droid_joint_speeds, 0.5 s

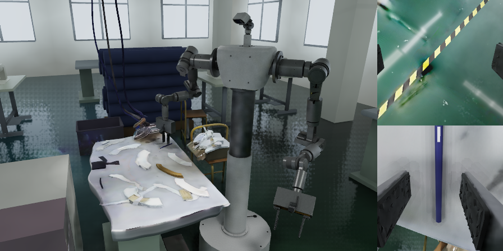R joints 51 -74 -51 -114 34 90 -12, 19 -567 41, 0 -1 -100, -24 -97 1, 41. L joints -79 -88 105 -100 15 46 -21, 538 419 26, 71 -1 -70, 0 -100 1, 94. Torso joints 409. Base. Head -50 50. Camera 1618 550 877, -81 -47 -34, -50 87 0

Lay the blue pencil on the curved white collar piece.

[0.01, 0.04, -0.06, 0.05, 0.00, -0.05, 0.04, 0.57, 0.00, 0.00, 0.00, 0.00, 0.00, 0.00, 0.00, 0.00, 0.000, 0.000, 0.000, -0.002, 0.00, 0.00]
